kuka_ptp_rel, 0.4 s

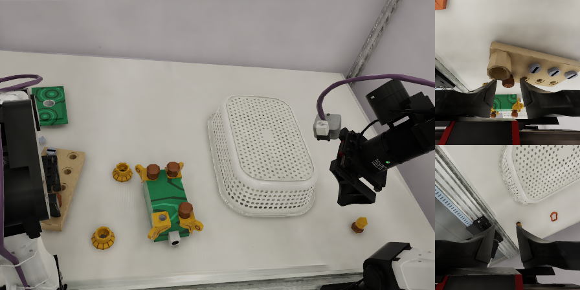R joints 26 53 62 -75 -10 -32, 144 -220 195, 28 32 -91, 86 -50 8, 53. L joints 12 86 51 -55 -1 -84, 233 320 42, -1 0 -100, 100 10 -1, 58. Camera -249 190 731, 66 -24 -71, -15 -97 19

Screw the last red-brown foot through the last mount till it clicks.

R: PTP_REL {A1 -43.71, A2 -3.57, A3 -15.28, A4 7.64, A5 -12.68, A6 -20.97}
R: GRIP(53.0)
L: PTP_REL {A1 0.00, A2 0.01, A3 0.00, A4 0.00, A5 -0.14, A6 0.00}
L: GRIP(58.3)
